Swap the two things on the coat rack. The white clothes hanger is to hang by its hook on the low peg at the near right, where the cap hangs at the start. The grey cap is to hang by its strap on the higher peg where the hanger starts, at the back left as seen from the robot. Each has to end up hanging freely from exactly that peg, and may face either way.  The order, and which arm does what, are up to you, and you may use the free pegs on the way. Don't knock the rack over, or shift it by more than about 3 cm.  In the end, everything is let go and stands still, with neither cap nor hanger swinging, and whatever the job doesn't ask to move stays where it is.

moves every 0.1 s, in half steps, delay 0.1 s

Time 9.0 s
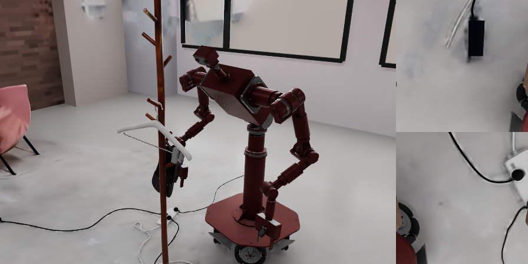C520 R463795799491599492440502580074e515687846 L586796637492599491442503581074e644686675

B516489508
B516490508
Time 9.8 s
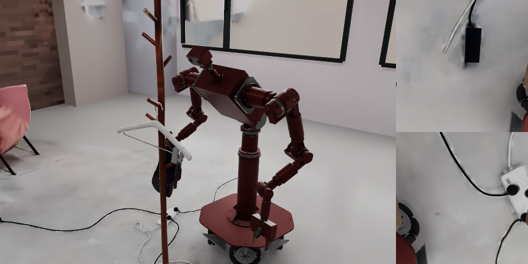C520 R452795794492599491437502578074e504687843 L580796636492599491440503580074e637686676

B516490508
B516489508
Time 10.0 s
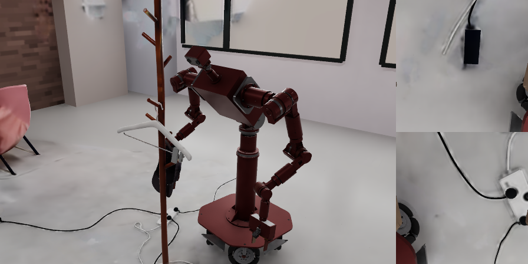C520 R449795792492599491437502577074e500687842 L578796635492599491439503579074e635686676

B516489508
B516489508
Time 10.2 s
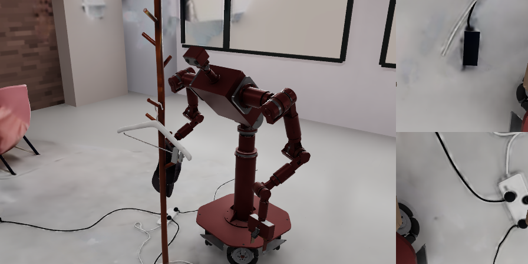C520 R447795791492599491436502577074e498687841 L577796635493599491439503579074e634686676

B512492505
B508495503
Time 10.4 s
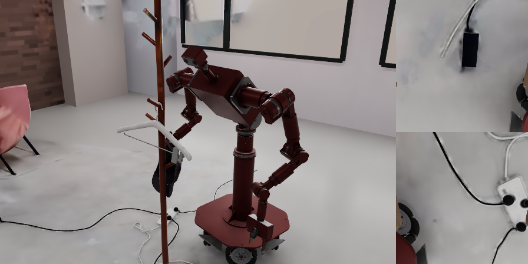C520 R444795790492599491436502577074e494687840 L575796635493599491438503578074e631686676

hold
hold
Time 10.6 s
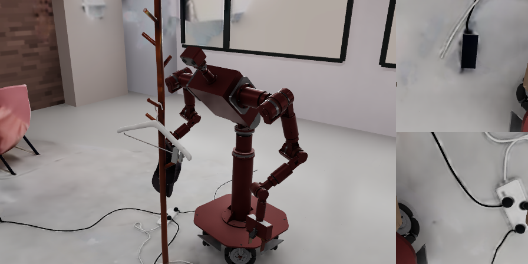C520 R443795790492599491436502576074e494687840 L575796635493599491438503578074e631686676

hold
hold
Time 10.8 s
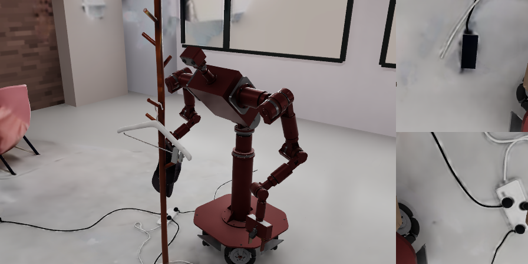C520 R443795790492599491436502576074e494687840 L575796635493599491438503578074e631686676

hold
R482464485485506496482 L474476499499512510466
R462426468471514491482 L450454500499522520466
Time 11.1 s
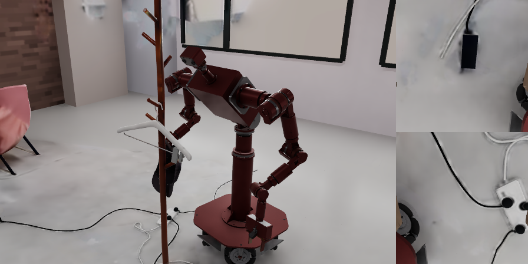C520 R442792787493599486437507578061e493686842 L572794634489599491441501581049e632685675

R453416469469516490495 L448448500499524523492
R456416468469516490500 L448446500499526526500
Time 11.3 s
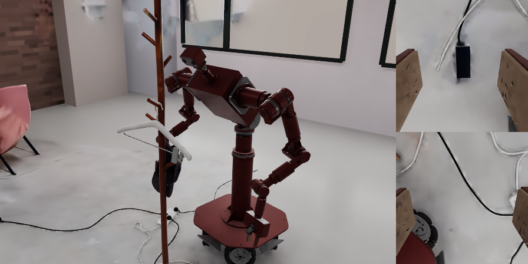C520 R437783783496597474443519580057e490685845 L566788634479597492449497586043e636683673

R456416468466516490500 L450446500499526526500
R456416468466516490500 L450448500499524523500
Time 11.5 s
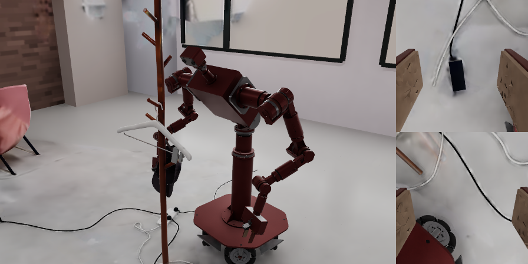C520 R432773780497593462449531580057e488683848 L560782634469595494459492591042e640681669

R456414468469516490500 L448448500499524523500
R456414468469516490500 L446446499499526523500
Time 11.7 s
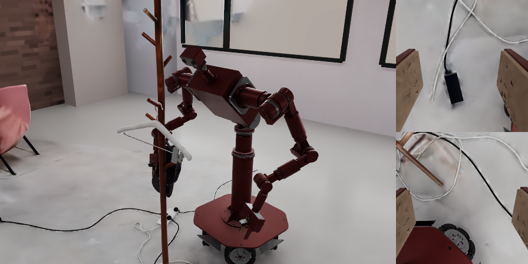C520 R426762775498586449457545578057e486683851 L553775635458591498471489595042e644679663

R459414465468516489500 L447446498499526523500
R463414464466516490500 L447446498498526524500
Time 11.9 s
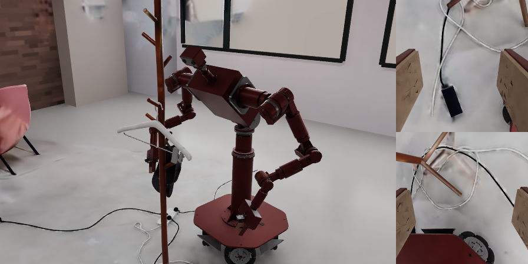C520 R421752772498579439464557574057e485682851 L547769635450587503482487598042e646677656

R468416460466516490500 L449446499498524524500
R472416458468514489500 L447446498499524523500
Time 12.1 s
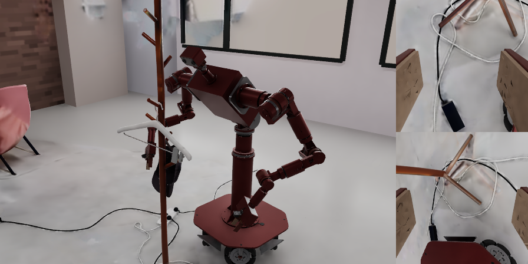C520 R418743768497571430471567568057e484683850 L541763635443582507493486599042e646676648

R478414455469514490500 L446446499499526523500
R480412449468516491500 L446446499499526523500
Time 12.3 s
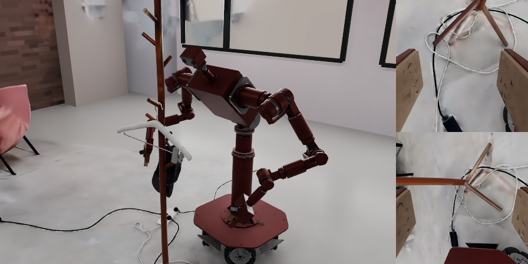C520 R415733762495562422477576561057e484684848 L535757635437576513505486599042e646674639

R487414447466516490500 L447446498499526523500
R490414447466516490500 L447444495498524524500
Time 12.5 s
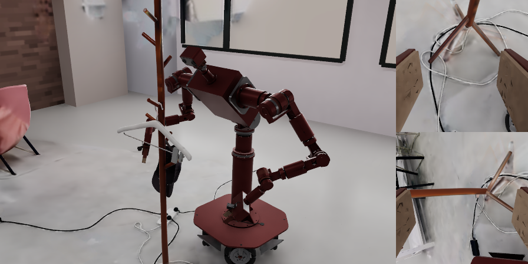C520 R414726758493554416482582555057e486685846 L530752636433572519514487598042e645672632

R495414444468516489500 L447444495499524526500
R500414440468516489500 L446446496501526524500
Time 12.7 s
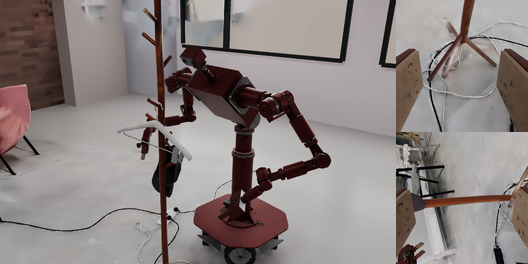C520 R414717751490544411489589545057e488686842 L524746636428565525525490596042e641668621

R504414436468516491500 L444444492499524523500
R508414434466516490500 L444442492499522523500
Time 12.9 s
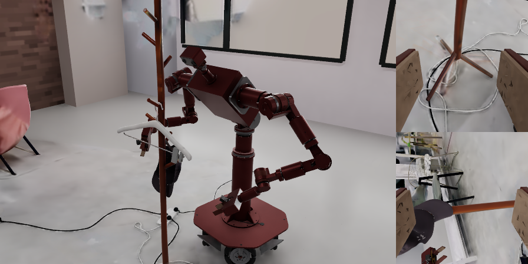C520 R415705743484530406496595531057e493688835 L517739636425556535538494592042e635663609

R514414433466516490500 L444442492499522523500
R518414432469516490500 L443442496502522523500
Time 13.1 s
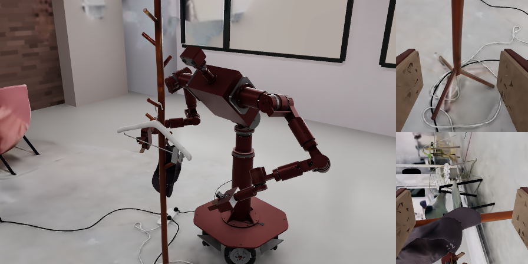C520 R416696735479519404502598519057e498688829 L511733636424550541547499588042e631665607

R521416429469514490500 L445444503504524524500
R522418430468514491500 L445444503501526524500
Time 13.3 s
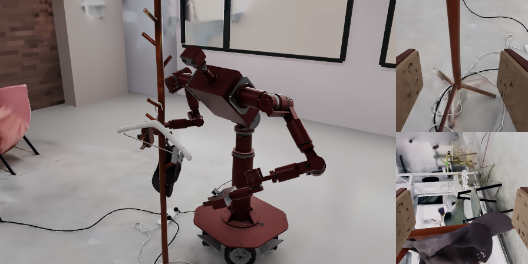C520 R418687727474509404506600507057e504687821 L506727636424543549556503583042e627669608

R522418430468516489500 L445442501501524524500
R523416428468516489500 L443442499501524524500
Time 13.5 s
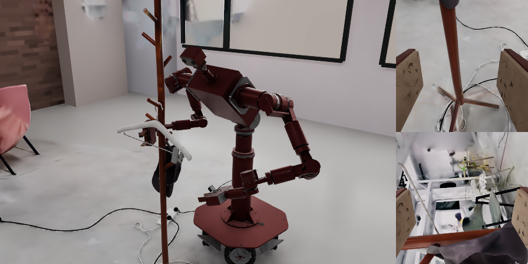C520 R421678720469498405510599495057e511685812 L500721636426536556563509577042e621672608

R525416430468514491500e549476445 L445442501501526524500
R524416431468514489500e543474455 L445442501501526524500
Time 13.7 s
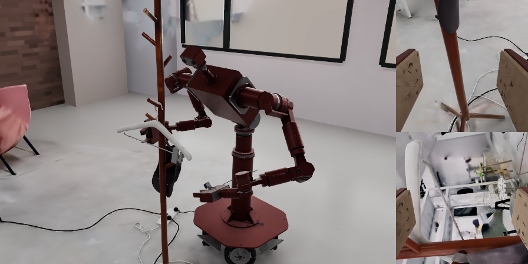C520 R423670713464490407512598485057e515683807 L496716636428531562568513572042e615674607

R524418431468516489500 L445442501499526523500
R524416428468516489500 L445442501498526524500
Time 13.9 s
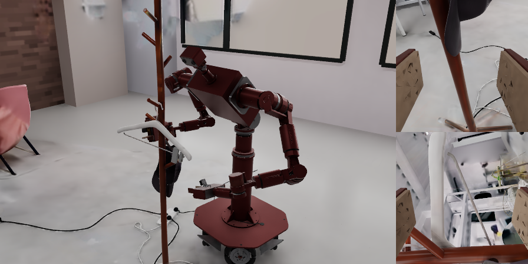C520 R426659704457478412514594469057e522678798 L488709637433524571575522563042e603676606

R513452459482508493500e520482470 L469466500500514516500
R504488493e495506509 L492490501
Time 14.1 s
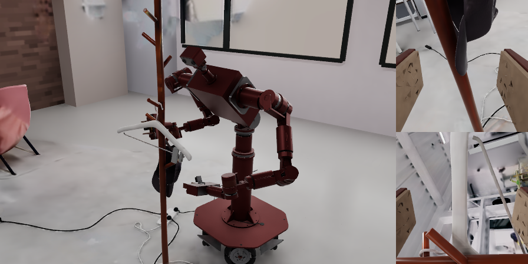C520 R427654700455474415515592464057e524677796 L485706637435521573576525560042e600677606

hold
hold
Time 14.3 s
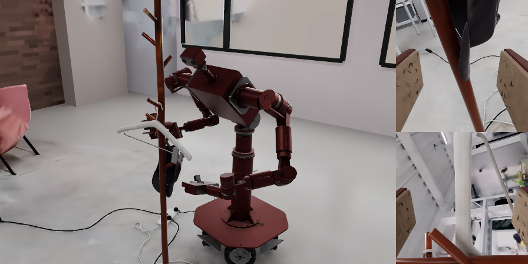C520 R427655701455475415515592465057e523677796 L486706637435521573576525560042e599677606

hold
R490492471 L477516515489504491500
R481484445 L457534529480510483500
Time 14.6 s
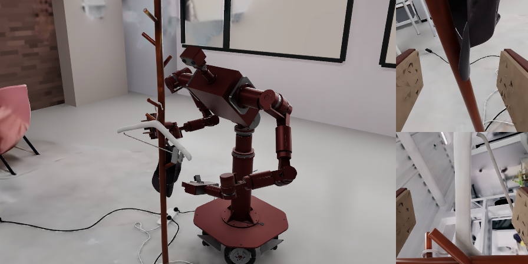C520 R426654697455475415515592465057e521678793 L483709638438528573578524557042e595676605

R479478438e446536478 L450536531477514484500
R479478438e438540484 L450536531477512484500
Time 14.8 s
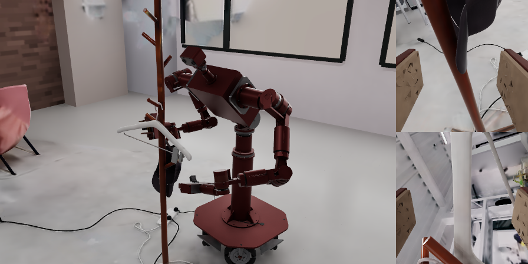C520 R423652690454475415516592464057e515682791 L478713642444538573583523551042e588675603

R480482444 L453536531479512485500
R478480448 L455534532479514485500
